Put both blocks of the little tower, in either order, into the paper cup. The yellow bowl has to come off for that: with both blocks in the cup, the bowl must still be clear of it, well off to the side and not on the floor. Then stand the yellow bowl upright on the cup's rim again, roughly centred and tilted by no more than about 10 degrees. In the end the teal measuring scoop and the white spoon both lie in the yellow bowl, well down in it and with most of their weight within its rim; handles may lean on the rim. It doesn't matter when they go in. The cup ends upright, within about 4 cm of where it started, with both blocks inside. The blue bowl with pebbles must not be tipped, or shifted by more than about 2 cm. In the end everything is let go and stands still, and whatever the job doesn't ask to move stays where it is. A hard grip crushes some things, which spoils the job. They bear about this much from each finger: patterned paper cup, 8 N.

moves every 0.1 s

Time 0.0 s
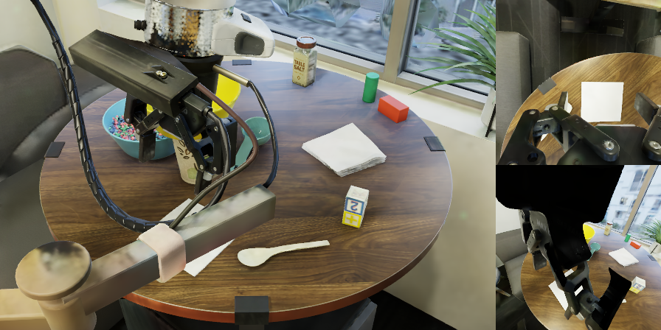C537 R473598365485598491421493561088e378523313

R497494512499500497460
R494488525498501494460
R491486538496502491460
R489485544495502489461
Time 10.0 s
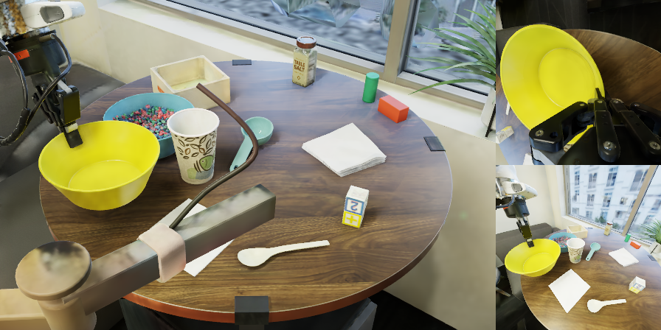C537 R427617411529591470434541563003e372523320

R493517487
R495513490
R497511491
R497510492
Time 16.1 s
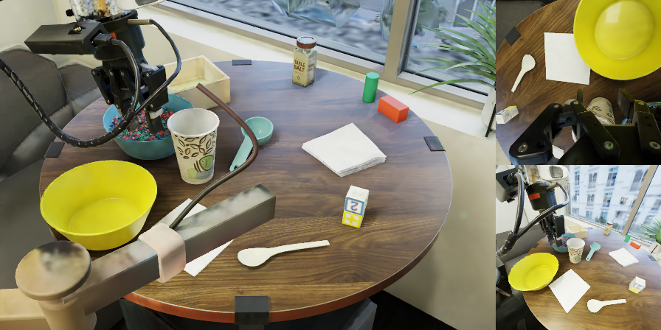C537 R458608408521596482422527557051e378523321

R540502501504495506500
R530502502504496506500
R532503502504496506500
R535503503504496505500
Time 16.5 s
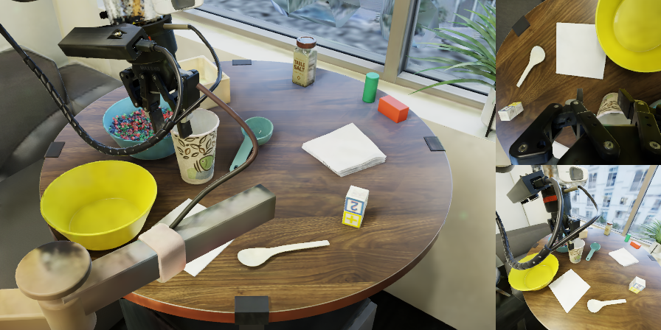C537 R469609406518597484420524555051e382524324

R541503502504495505500
R532502503504496504500
R534503502504496505500
R536503502504496505500
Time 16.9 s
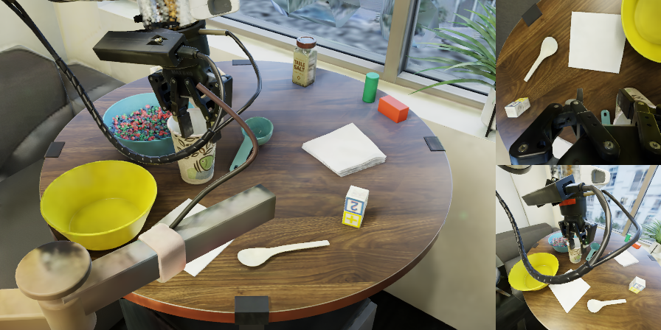C537 R480609404516598486418521554051e387525328

R542503501504496505500
R533502503503496504500
R535503503504496503500
R538503503504496504500
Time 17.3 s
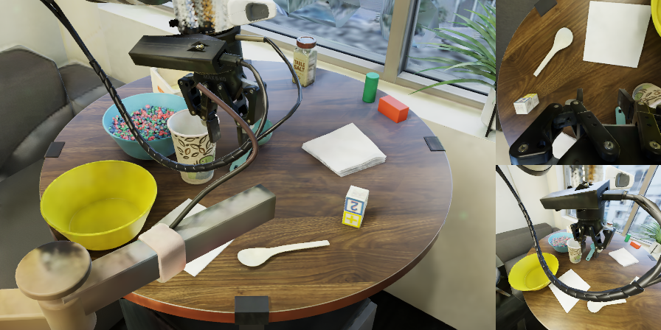C537 R490610403514598487417518552051e392527332

R544503502504495504500
R535502502504496503500
R536503502504496504500
R538503503504496504500
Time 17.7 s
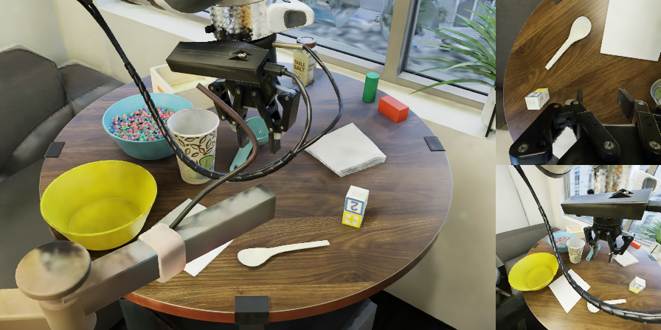C537 R501612401512599490415516551051e399530336

R544502501504495505500
R534501501503496504500
R535502501503496505500
R537502501503495505500
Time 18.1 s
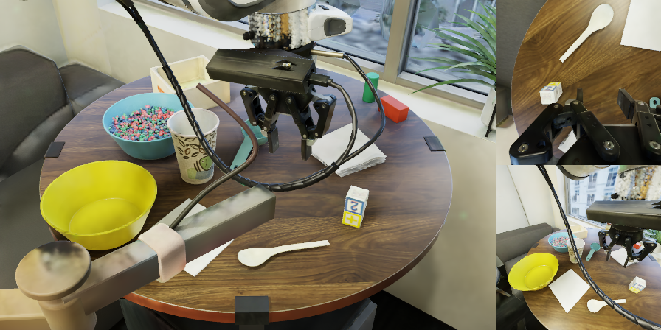C537 R513613399510599492414512549051e406534340

R542502501504494506500
R533501501503495505500
R534502501504495505500
R533502503504494505500
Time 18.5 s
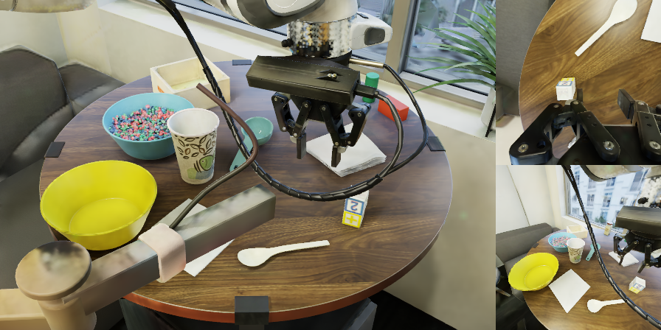C537 R523615397506600495412508547051e414540343

R532501503504494505500
R530501503504494505500
R526501505504495504500
R518499507503496503500
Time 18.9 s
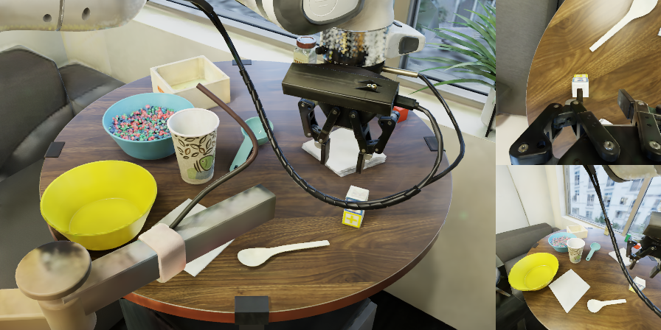C537 R532616396503600497411504545051e422547345

R514499508503496503500
R511499508503496502500
R510500507503496502500
R509500506503497502500
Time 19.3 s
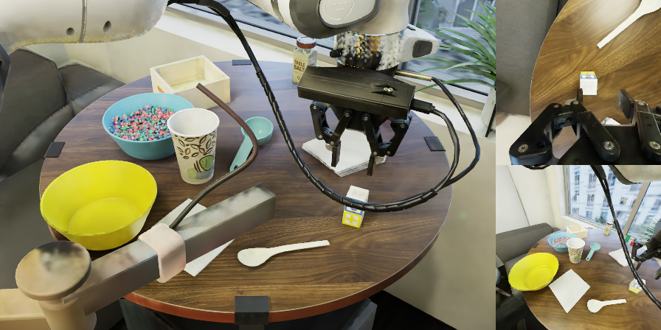C537 R535617396502600497410504544051e426551346

R508500506503497502500
R508500506503497502500
R507499506503497502500
R505498506503497502500
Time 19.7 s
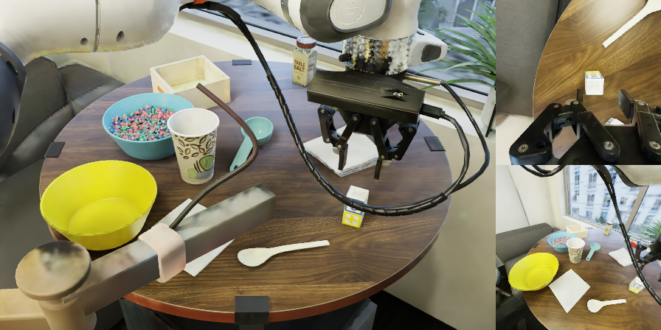C537 R538618395502600497410503543051e428554346

R502497507503497502500
R500497508503497502500
R499496508503497502500
R498496507503497501500
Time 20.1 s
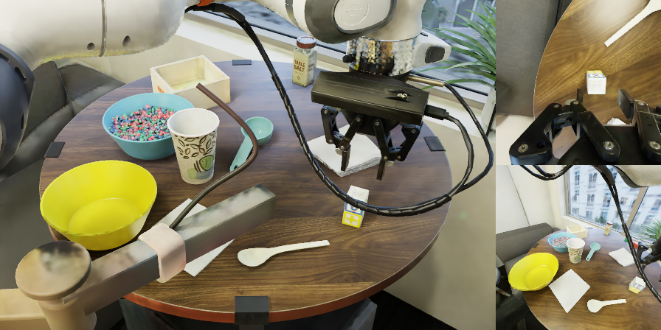C537 R539619396501600497410502543051e429556346

R498496507503497501500
R498496505503498501500
R499497503
hold
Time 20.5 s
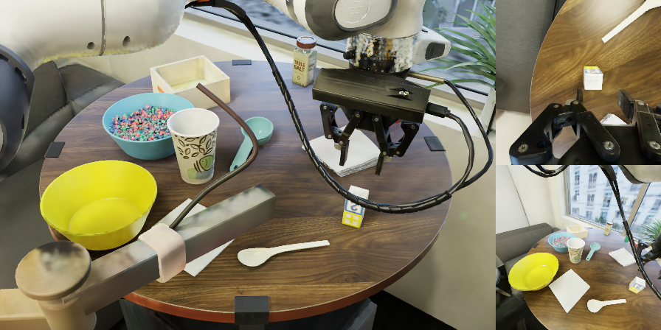C537 R538617397501600500409501541051e430556346

hold
hold
hold
hold
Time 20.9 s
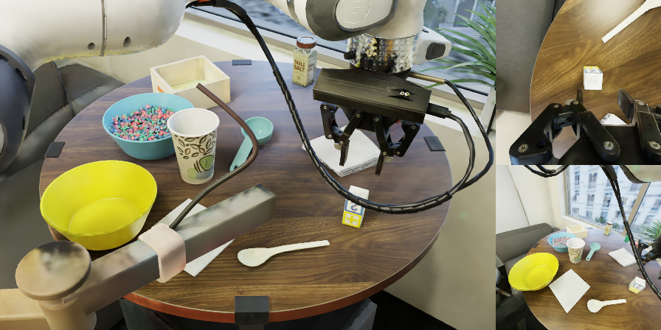C537 R538618397500600500409500541051e430556346

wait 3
R501513499
R501525497
R501535497
R501540497
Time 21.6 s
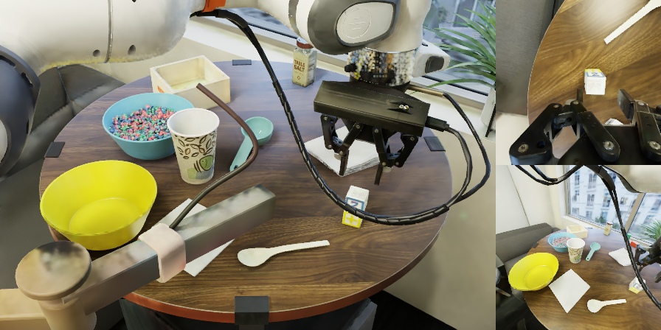C537 R539624397500600500409500541051e430557347

R500533498
R499525499
R498513500500499499489
R498506500501499499489
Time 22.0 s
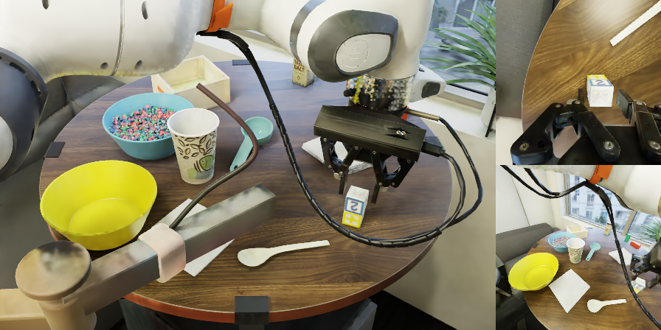C537 R539631396499600499409499541044e431558347

R499502500501500498492
hold
R498501500
R498501499
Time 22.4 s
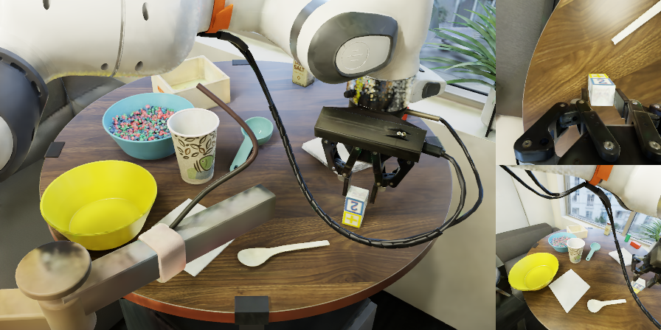C537 R540631397500600500409500541040e431557347

R496501499
R495499499
R495498499
R496498499
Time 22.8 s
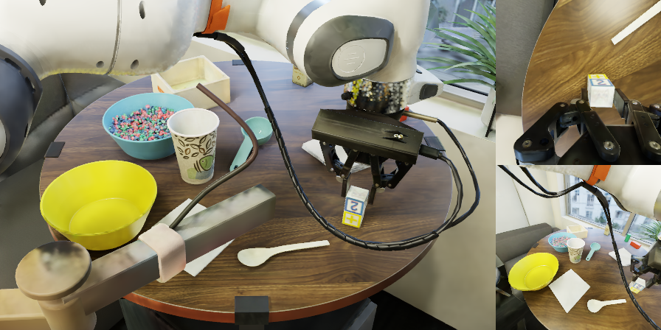C537 R539632397501600500409500541040e430556347

R498499499499500500460
R500500499499500500460
R501501499499500500463
R502501499499500500471
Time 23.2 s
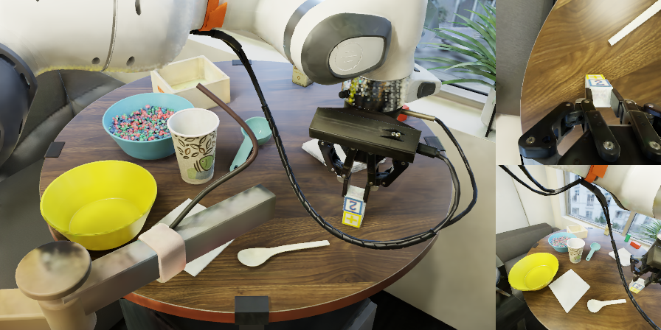C537 R538631397501600500409500541029e429555347

R502501499499500500471
R502501499499500500471
R502501499
R502501499
R502501499
R502501499
R497490501
R492479504
R479472509
R468468513
R459468515
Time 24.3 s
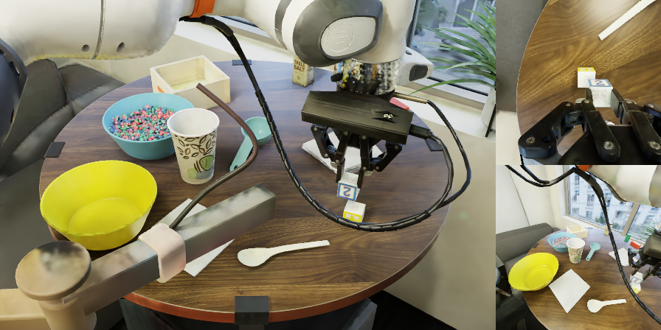C537 R534625401501600501408501540029e426553347

R464477508
R461481506
R458483506
R454482508
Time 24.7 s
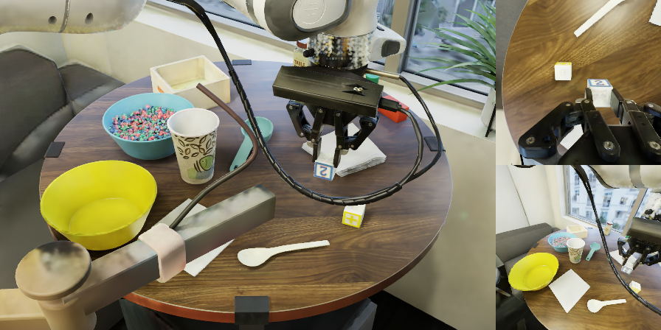C537 R525620405501600500408501540029e420547347

R462485506
R460484507
R458484508
R454483511
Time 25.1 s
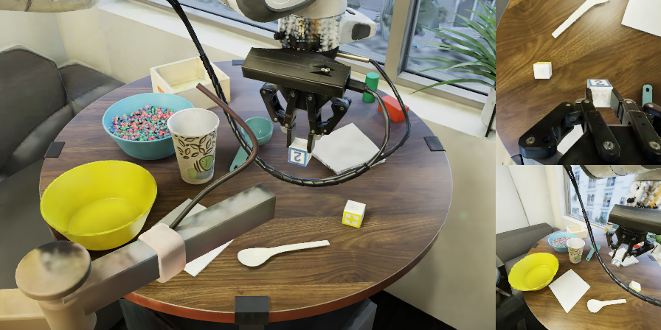C537 R515616409500600499408500540029e414541346

R463487508
R461486510
R459486511
R455485514
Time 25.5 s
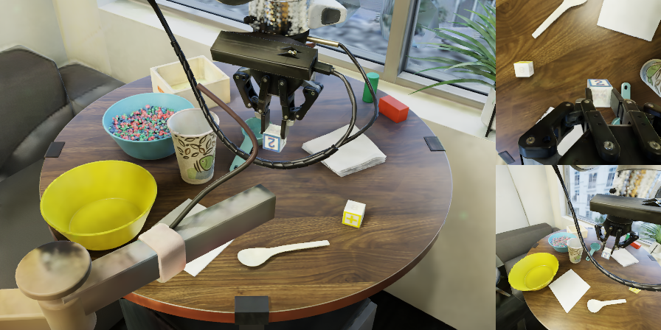C537 R505612414500600499408500540029e408537344

R463487510
R462487510
R460487511
R455486513
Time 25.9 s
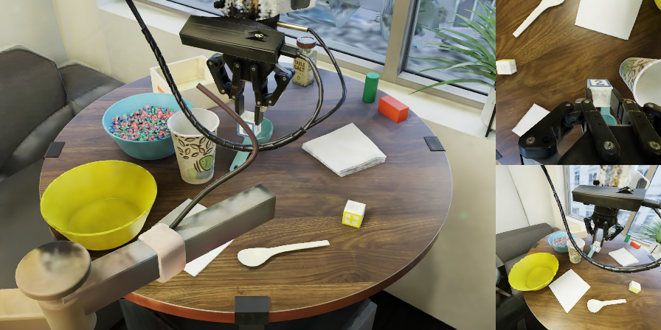C537 R495609418499600499409500540029e403534343

R464488510
R463489509
R465491508
R465492508
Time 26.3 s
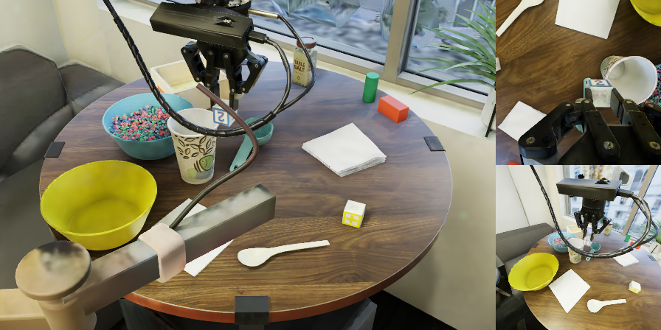C537 R485606423499600500408500540029e398532341

R468493508
R472493506
R480494502
R483497501
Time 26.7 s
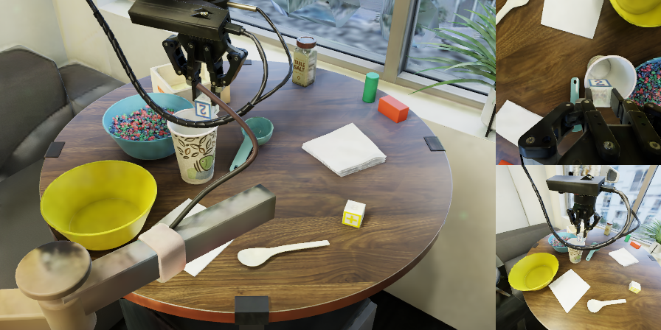C537 R479605426499600499408500540029e396530340

R485500500
R486501501
R486502502
R487501503
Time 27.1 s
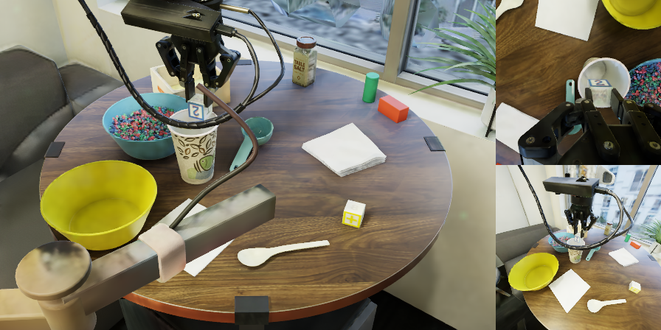C537 R476606426499600499409499540029e395530339

R487501503
R488500503
R491499501
R493498500
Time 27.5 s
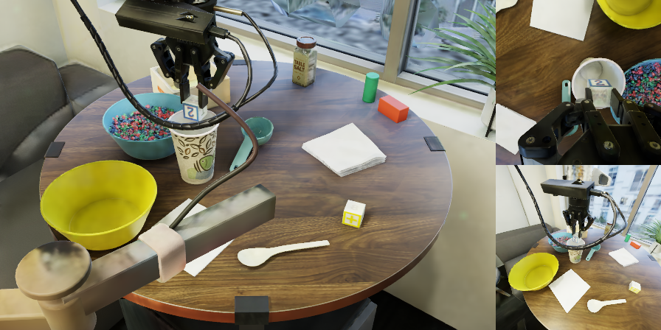C537 R474607427499600499409499540029e394530339

R495497500
R495497500
R495497500
R495497500
